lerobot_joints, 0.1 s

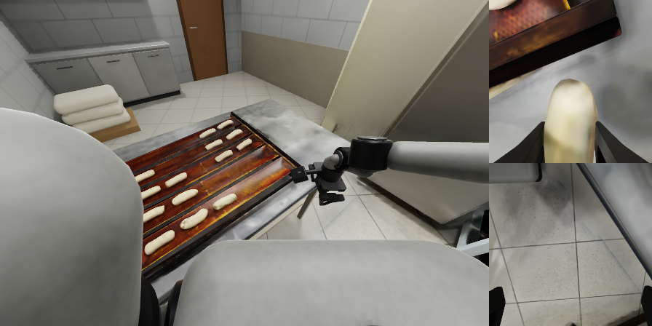R joints -55 74 -73 -140 -7 57 -57, 361 -192 123, 3 -2 -100, 100 -1 3, 89. L joints -65 129 -103 -132 -17 9 -41, 139 413 114, 0 9 -100, -98 -20 -2, 31. Torso joints 680. Base. Camera 64 59 568, 69 0 -72, 0 -100 0
{"right_j1.pos": -54.5, "right_j2.pos": 73.9, "right_j3.pos": -73.4, "right_j4.pos": -140.4, "right_j5.pos": -7.0, "right_j6.pos": 57.1, "right_j7.pos": -57.5, "right_grip.pos": 99, "left_j1.pos": -64.6, "left_j2.pos": 128.5, "left_j3.pos": -103.1, "left_j4.pos": -132.4, "left_j5.pos": -17.3, "left_j6.pos": 9.3, "left_j7.pos": -40.8, "left_grip.pos": 34, "t1.pos": 680.0, "forward.pos": 0.0, "left.pos": 0.0, "turn_left.pos": 0.0}

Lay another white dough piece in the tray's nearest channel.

{"right_j1.pos": -54.5, "right_j2.pos": 73.9, "right_j3.pos": -73.4, "right_j4.pos": -140.4, "right_j5.pos": -7.0, "right_j6.pos": 57.1, "right_j7.pos": -57.5, "right_grip.pos": 99, "left_j1.pos": -65.1, "left_j2.pos": 126.4, "left_j3.pos": -102.3, "left_j4.pos": -135.0, "left_j5.pos": -14.0, "left_j6.pos": 15.1, "left_j7.pos": -42.4, "left_grip.pos": 33, "t1.pos": 680.0, "forward.pos": 0.0, "left.pos": 0.0, "turn_left.pos": 0.0}
